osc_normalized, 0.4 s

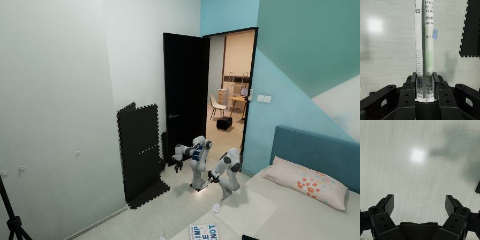R 341 -247 420, 8 8 -99, -96 -25 -10, 72. L 391 286 609, 2 -47 -88, 11 -88 47, 20. Camera 1517 1146 1653, -62 -72 -30, -76 65 0

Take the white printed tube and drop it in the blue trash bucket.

[0.099, 0.076, 0.531, 0.212, -0.213, 0.570, -0.18, -0.041, -0.661, -0.029, -0.218, -0.026, -0.064, 0.99]
